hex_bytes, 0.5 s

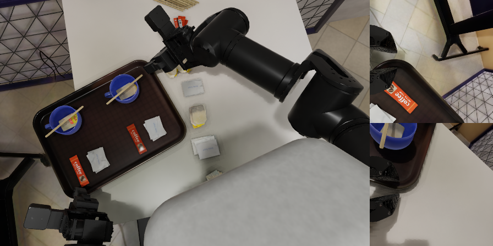R -113 852 361, -54 82 18, 61 23 76, 23. L -326 852 -62, -49 84 22, 26 -10 96, 25. Camera 875, 0 98 19, 100 0 0

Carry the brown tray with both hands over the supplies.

850802792800800800BE186D80A75A7FA7FC803B72
